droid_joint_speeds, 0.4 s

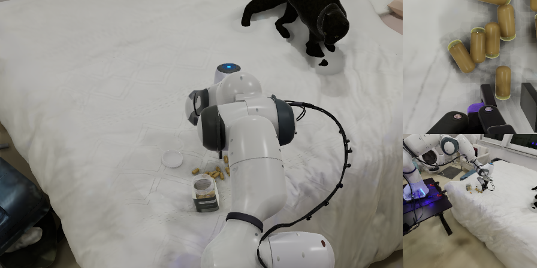R joints -19 64 -2 -73 3 136 -7, 682 -258 30, -1 1 -100, 28 96 0, 27. Camera -607 420 1454, 67 -31 -68, -42 -91 0

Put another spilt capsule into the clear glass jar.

[0.00, 0.00, 0.00, 0.00, 0.00, 0.01, 0.00, 0.70]
